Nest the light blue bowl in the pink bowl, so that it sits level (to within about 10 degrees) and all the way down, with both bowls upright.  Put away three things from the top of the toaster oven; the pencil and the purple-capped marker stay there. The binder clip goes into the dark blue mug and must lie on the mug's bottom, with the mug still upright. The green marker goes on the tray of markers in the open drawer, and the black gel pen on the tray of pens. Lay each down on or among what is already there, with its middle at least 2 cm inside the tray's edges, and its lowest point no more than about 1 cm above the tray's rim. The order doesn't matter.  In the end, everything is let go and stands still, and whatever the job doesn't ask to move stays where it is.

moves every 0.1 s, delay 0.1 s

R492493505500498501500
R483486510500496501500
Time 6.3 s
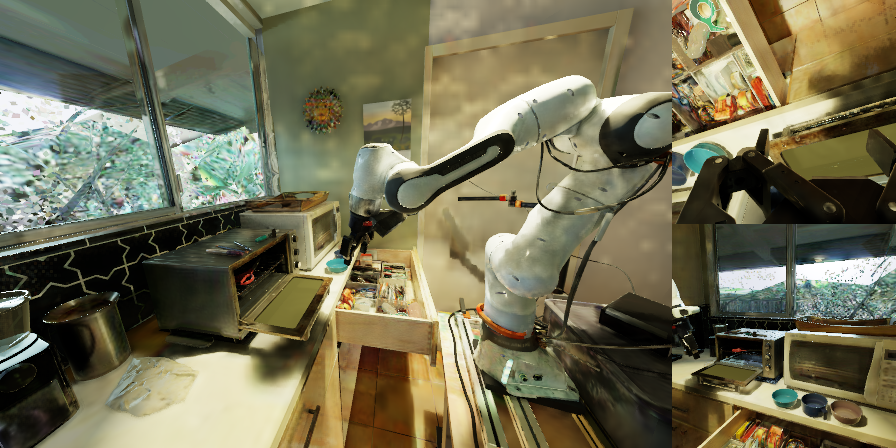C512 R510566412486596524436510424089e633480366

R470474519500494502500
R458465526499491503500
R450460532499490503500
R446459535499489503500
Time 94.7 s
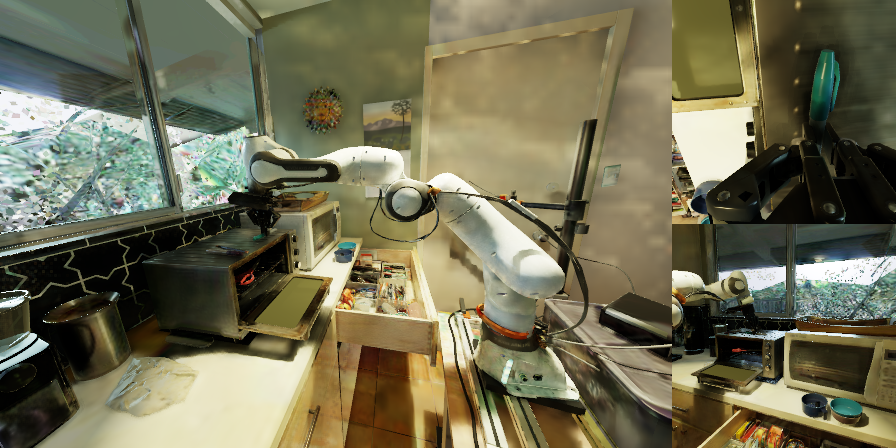C512 R428549452489597524405483526014e547513403

R543471513
R552484517500501498490
R555496519
R556506519501500498490
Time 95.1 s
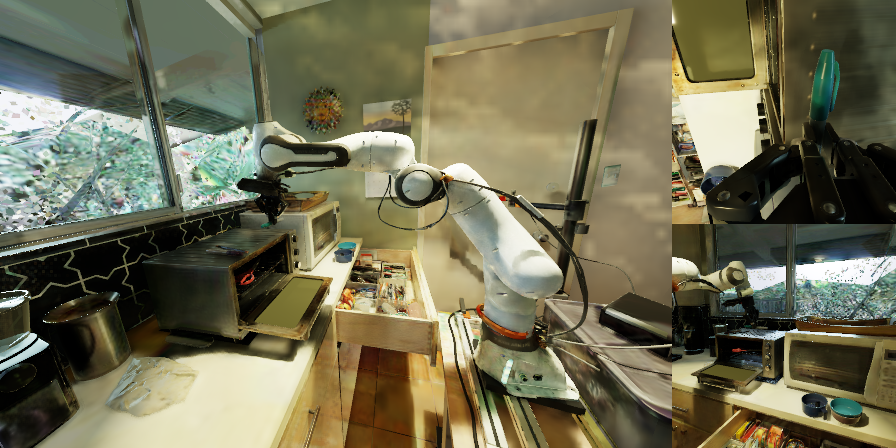C512 R438540456490597523405483526014e556504402

R556511519
R556512519501500498490
R556513520
R555513521
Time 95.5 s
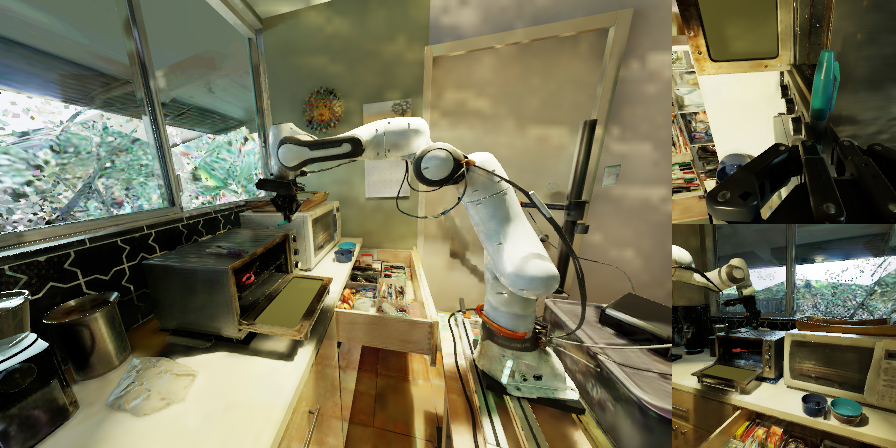C512 R452541462492597523405486527014e567493401

R554513521501500500490
R553514522
R551515522501500500490
R550516522
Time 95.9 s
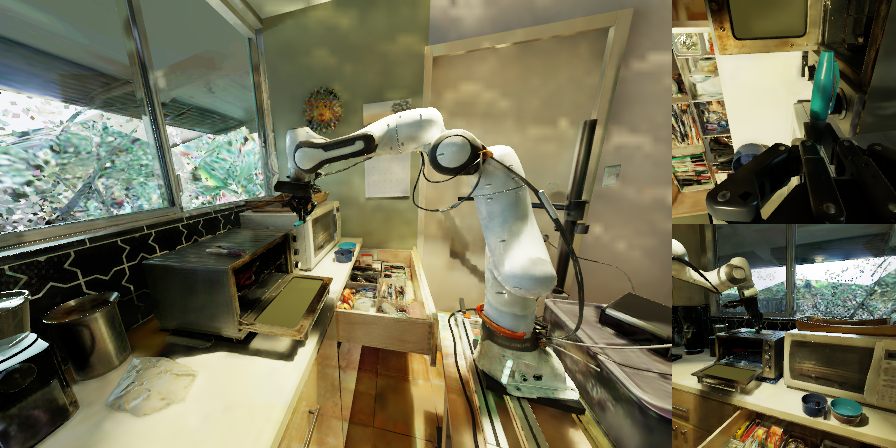C512 R466544469494597523405488527014e577487400

R548517523501499500490
R546518524
R545518525
R543519526501500501490
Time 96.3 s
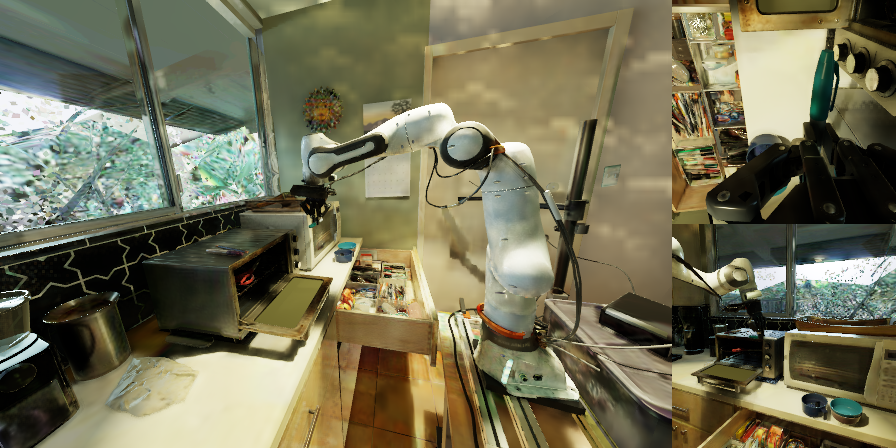C512 R478549477496597523404489527014e584483399

R543520527
R541521526501500500490
R540522527
R538522527
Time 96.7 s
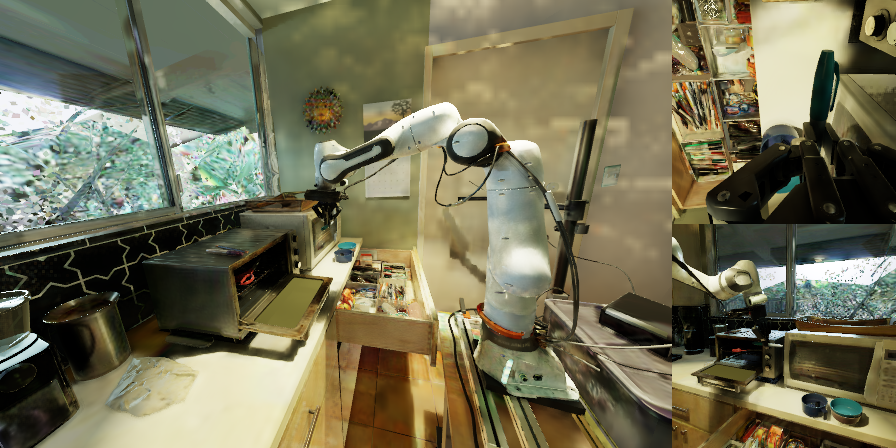C512 R490555485497597523404491527014e588482399

R537522528
R536523528501499501490
R536523529
R535523528
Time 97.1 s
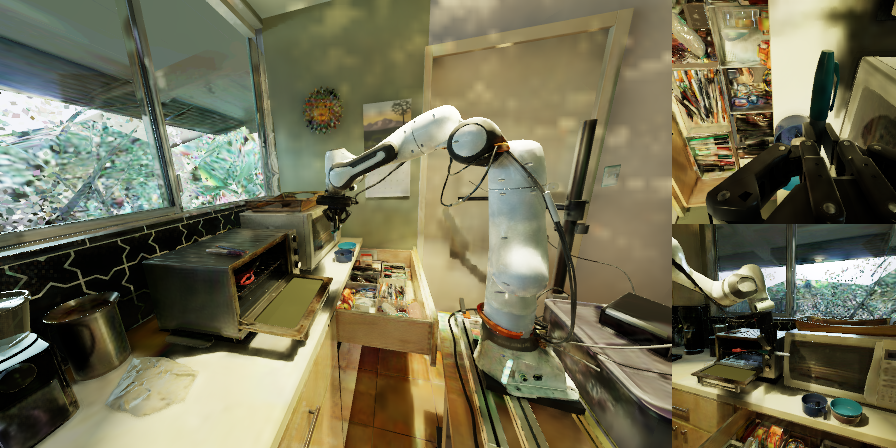C512 R500561494498597523404492527014e591481400

R535523529501499500490
R535523529
R534523529
R533524530
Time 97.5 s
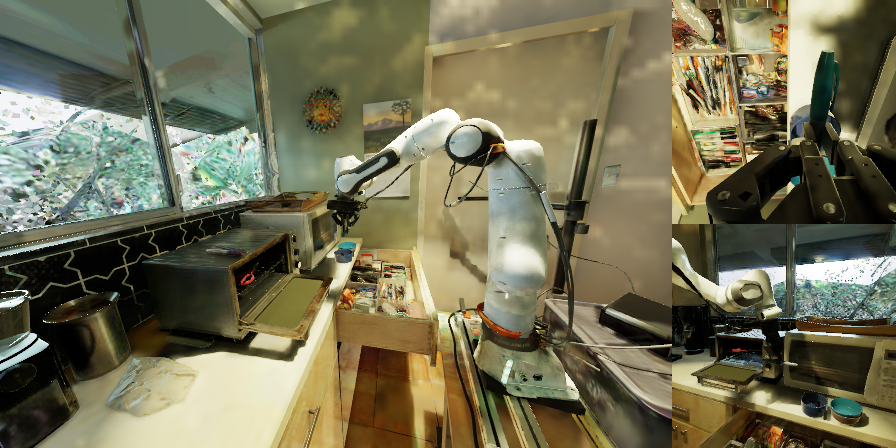C512 R510567502499597523404493527014e592481402

R532526531
R532526532502499500490
R532527533
R531527533
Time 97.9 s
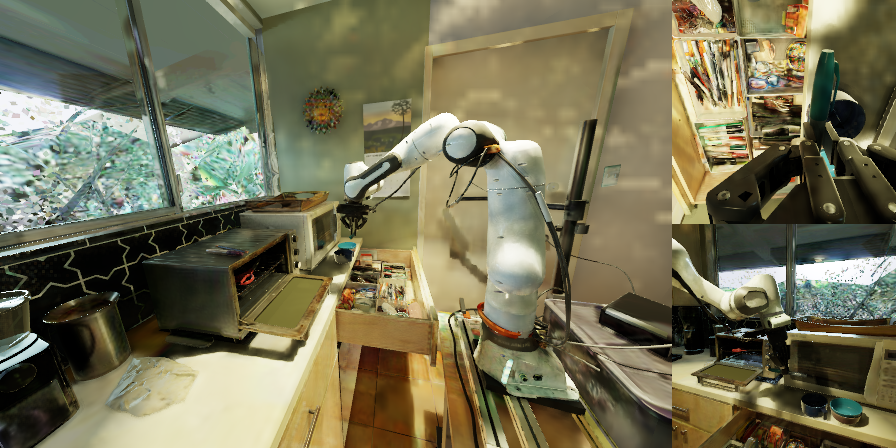C512 R519573510499597523404493527014e593482404

R531527533501499500490
R531527533
R531526534501499499490
R531526534
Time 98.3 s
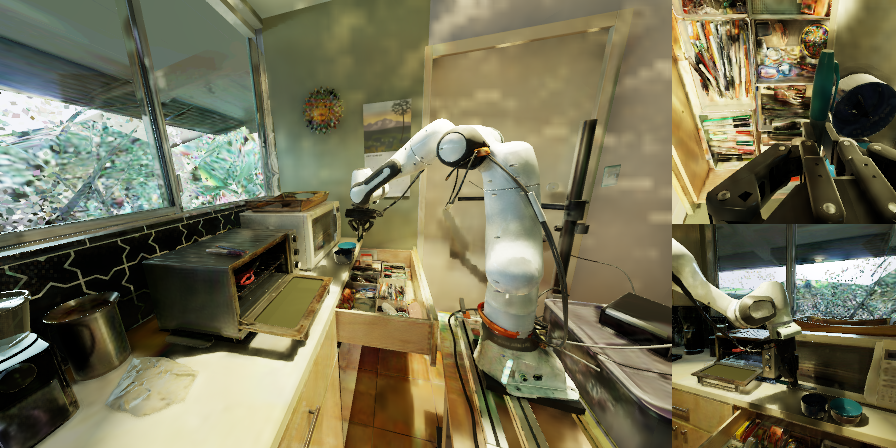C512 R530581519500598522404494527014e592483408

R531526535
R531526536502500499490
R531525536
R530525537
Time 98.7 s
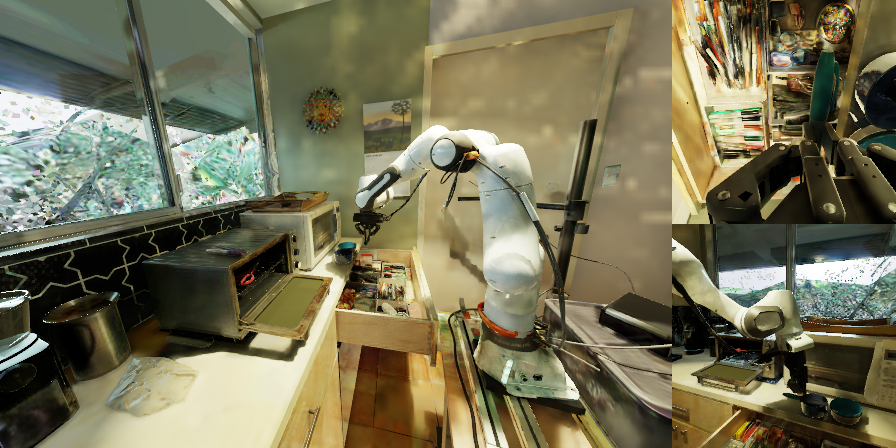C512 R540588527502598522404496527014e591485413

R530524538
R530524539502499499490
R530524540502499498490
R530524541502499498490
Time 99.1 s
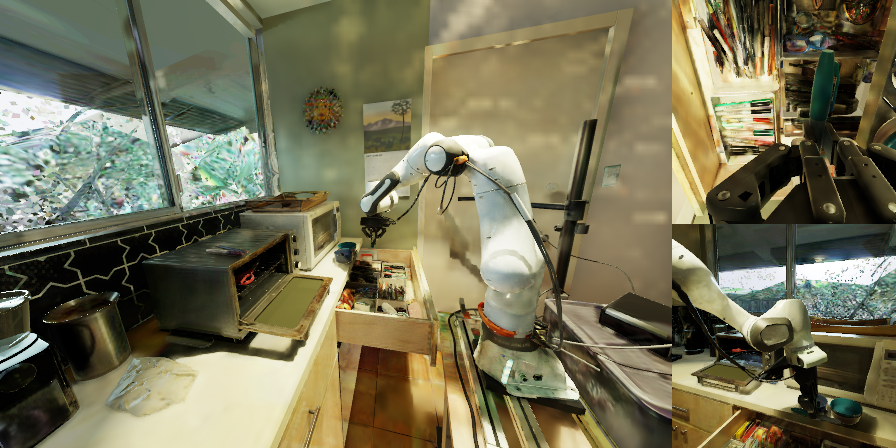C512 R550595536502598521404496527014e590488418

R529524541503499499490
R530524541503499499490
R531524541503499499490
R531524541502499498490
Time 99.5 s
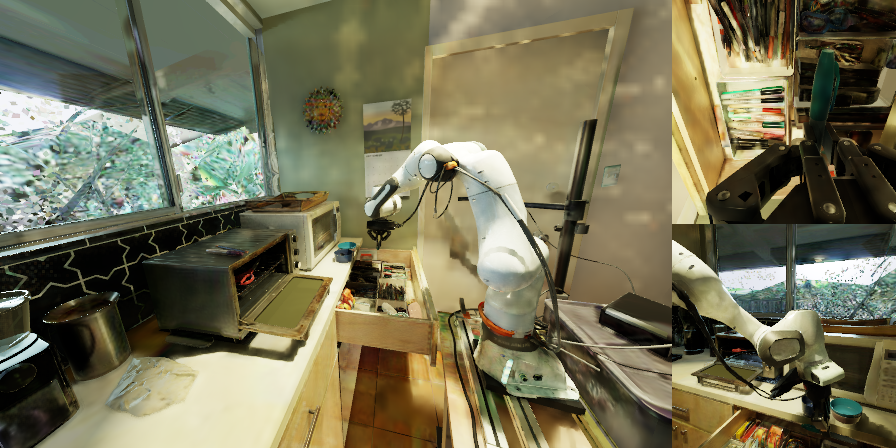C512 R559601544503598522404497527014e589493425

R531524541502499498490
R531524541502499498490
R530525541503499498490
R529527541503499498490
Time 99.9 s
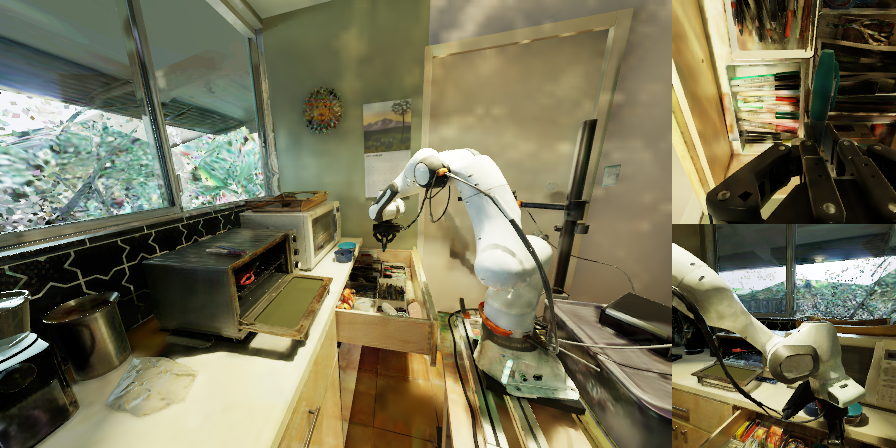C512 R569608553505598521404499527014e589498432

R528529540503499499490
R527531540
R525534538502499499490
R523537537
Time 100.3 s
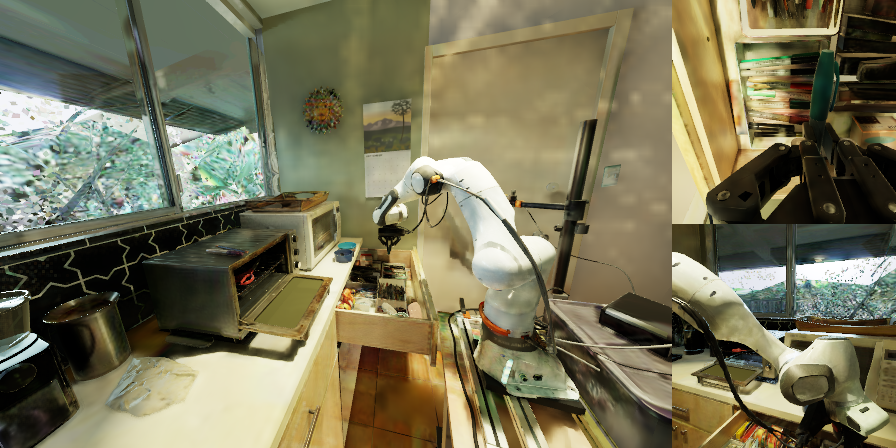C512 R578616561506598521404500528014e590505440

R521539536
R517542533503499499490
R515545531503499499490
R513546529503499500490
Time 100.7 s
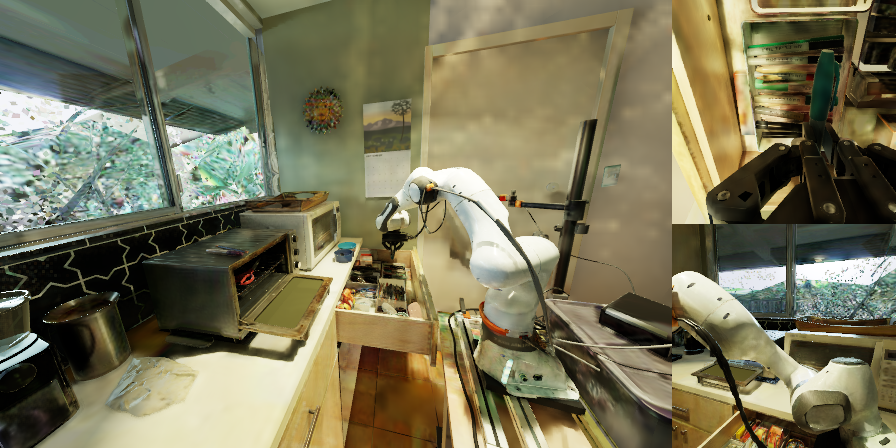C512 R585628568507598521404501528014e591514447

R510545526503498500490
R508541524503498500490
R506535521503499500490
R504529519503499500490
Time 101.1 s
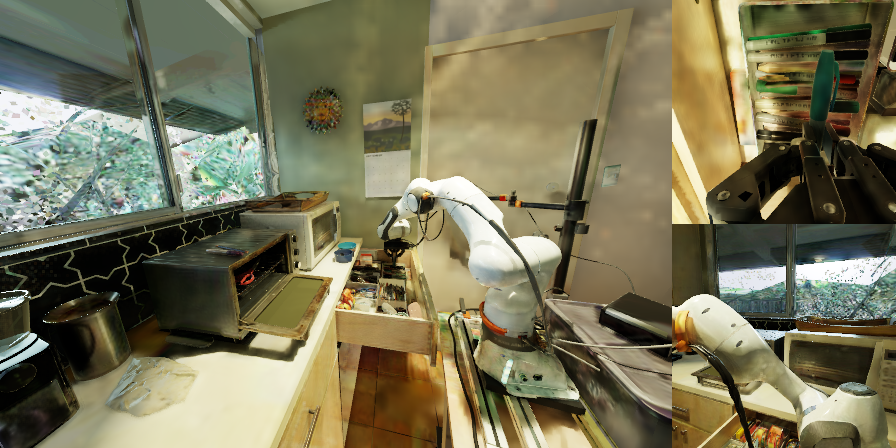C512 R588640571507598521404501528014e592523453

R503523517503499500490
R502518515503499500490
R502515514503499501490
R501513512503499501490
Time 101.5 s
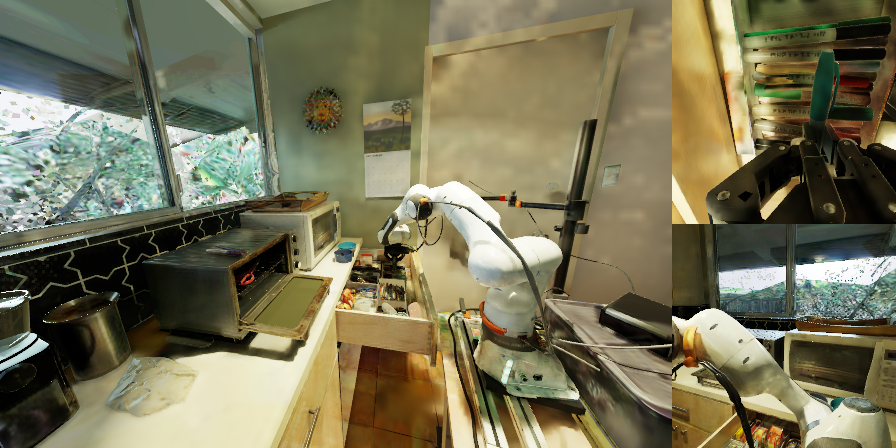C512 R588646573508598521404502528014e592528455

R501509511503499501490
R502509511503498500490
R501509510503498500490
R502509510503498500490
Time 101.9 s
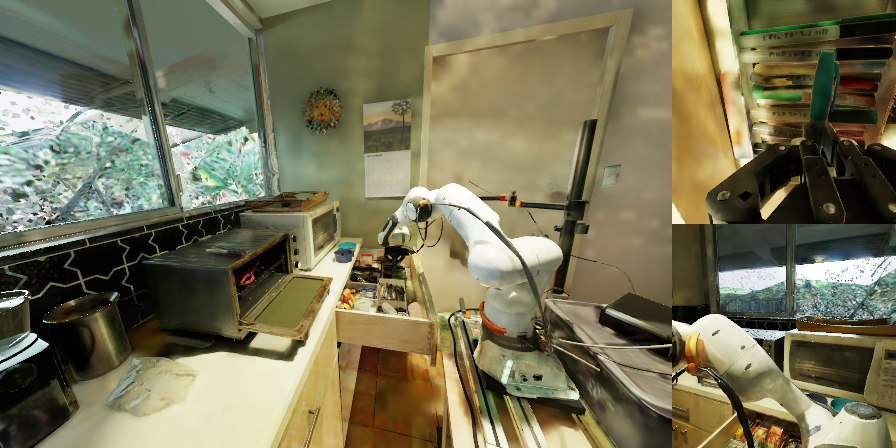C512 R589649574507597521404501528014e592530456

R502510510
R502508510
R501506510
R501504509
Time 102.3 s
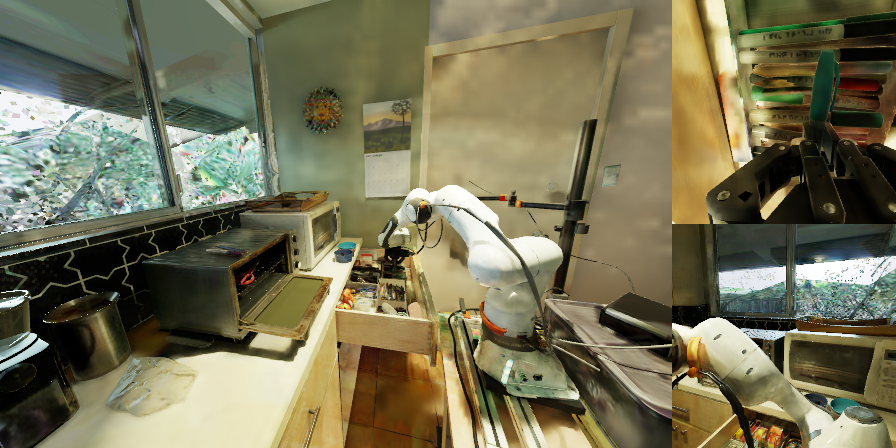C512 R589651574507597521404501527014e592532457

R500502509
R501502508
R501502508
R501502506
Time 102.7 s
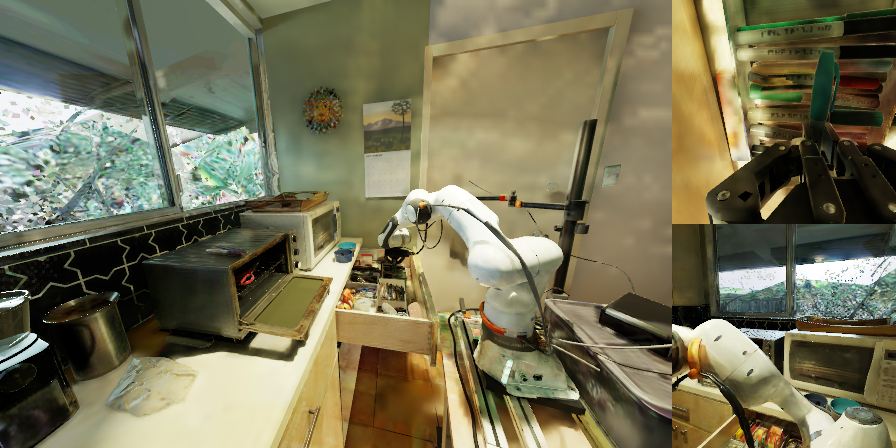C512 R589651575507597522404501527014e593532457

R501502504
R500501503
hold
hold
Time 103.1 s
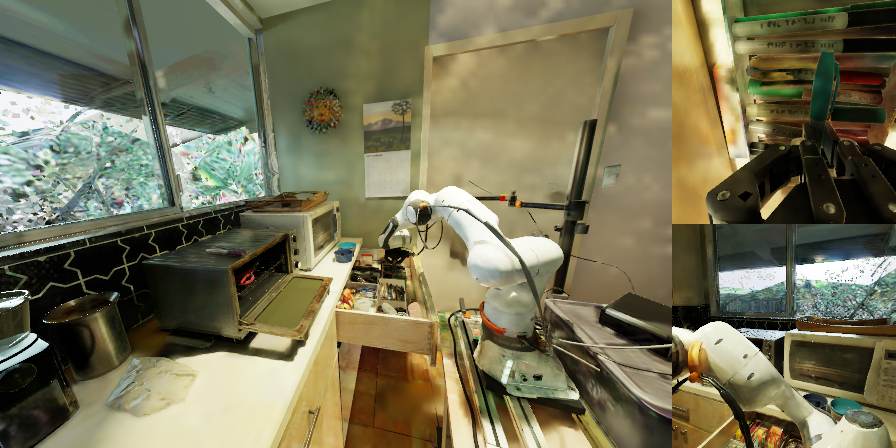C512 R589652576507597524404500526014e593533457

hold
hold
hold
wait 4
R501500498499500500515
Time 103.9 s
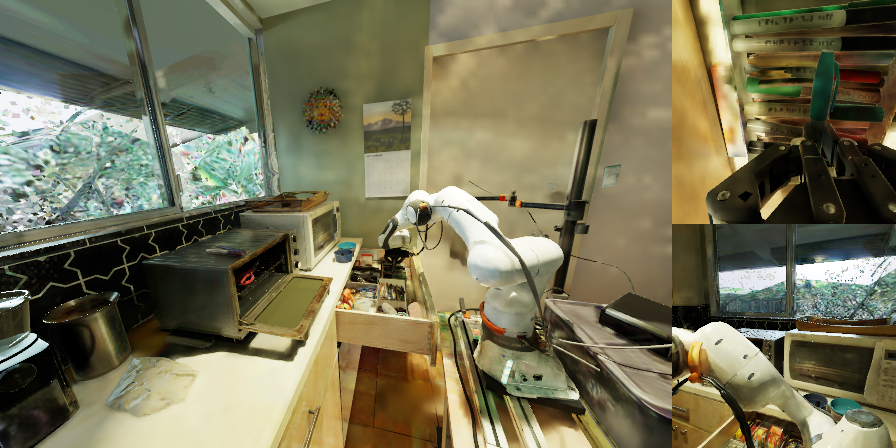C512 R589651577507597524403500526014e593534457

R501500498499500500515
R501500498499501500515
R501500498499501500507
hold
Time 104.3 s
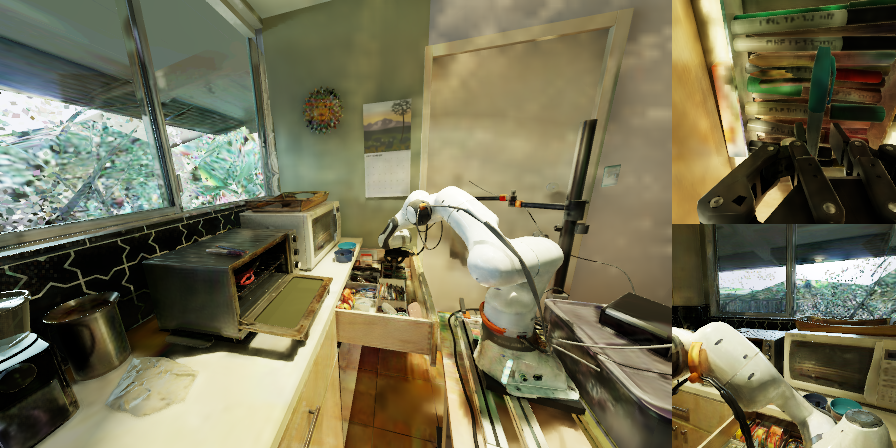C512 R589651577507597524403500526029e593534457

hold
hold
hold
hold
hold
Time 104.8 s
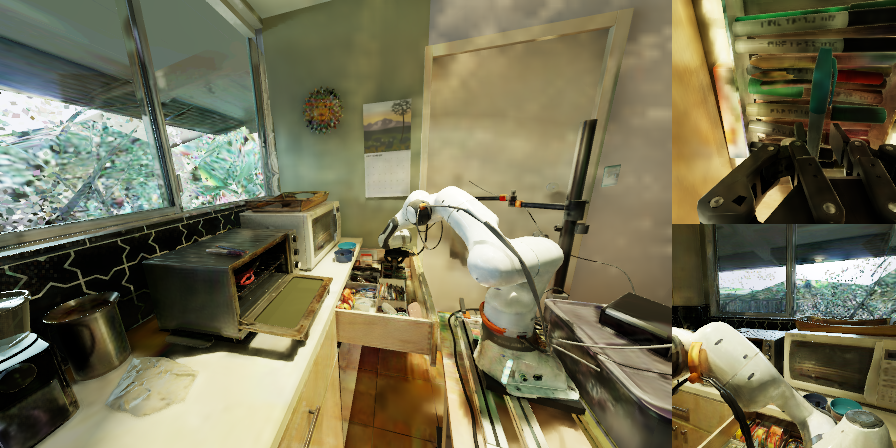C512 R589652576507597523404500526029e593533457

hold
R499489499500499500500
R498479497500497499500
R497462491500494498500
R495449483499491498500
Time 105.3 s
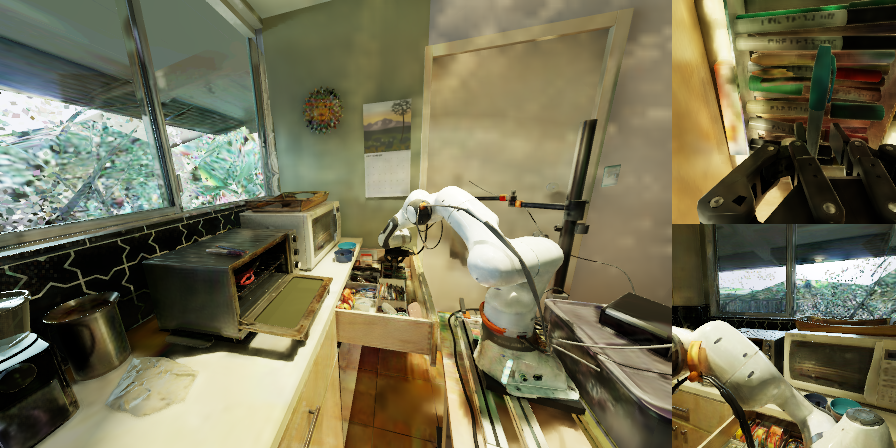C512 R589649577507597524403501525029e593532457

R492449474497486498500
R491453466495481498500
R490463461493477499500
R491471459492475499500
